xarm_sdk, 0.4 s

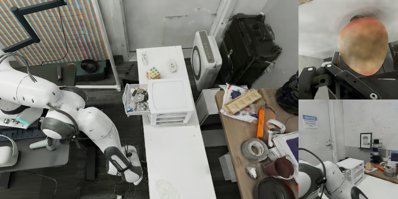R 671 -284 55, 82 -4 -58, 19 96 21, 88. Camera 593 -421 1263, 3 45 -89, 100 -6 0
arm.set_servo_cartesian([670.6, -284.4, 54.7, 160.3, 52.3, 152.8])
arm.set_gripper_position(847)

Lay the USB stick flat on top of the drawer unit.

arm.set_servo_cartesian([671.4, -283.4, 55.9, 159.5, 52.4, 152.2])
arm.set_gripper_position(850)
